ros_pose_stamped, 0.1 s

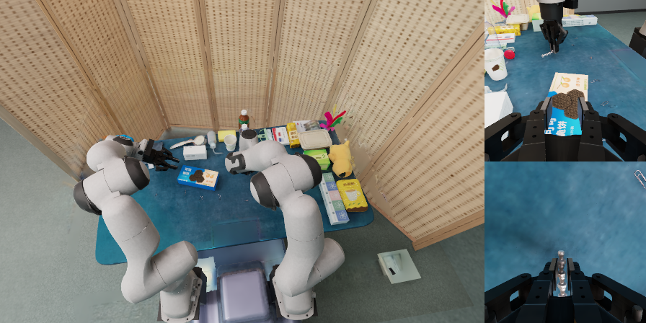R 548 -66 50, -1 0 -100, -64 77 1, 11. L 543 309 157, -10 -88 -46, -99 11 0, 31. Camera -152 -15 1259, 54 -2 -84, -3 -100 0
right_pose: {position: {x: 0.5479, y: -0.0664, z: 0.0502}, orientation: {x: 0.339, y: -0.941, z: -0.001, w: 0.004}}
right_gripper: {position: 0.0114}
left_pose: {position: {x: 0.5433, y: 0.3091, z: 0.1568}, orientation: {x: 0.569, y: -0.637, z: 0.346, w: 0.389}}
left_gripper: {position: 0.0311}

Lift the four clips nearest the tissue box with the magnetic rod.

right_pose: {position: {x: 0.5263, y: -0.1070, z: 0.0727}, orientation: {x: 0.408, y: -0.908, z: 0.068, w: 0.060}}
right_gripper: {position: 0.0000}
left_pose: {position: {x: 0.5442, y: 0.3095, z: 0.1561}, orientation: {x: 0.569, y: -0.637, z: 0.346, w: 0.389}}
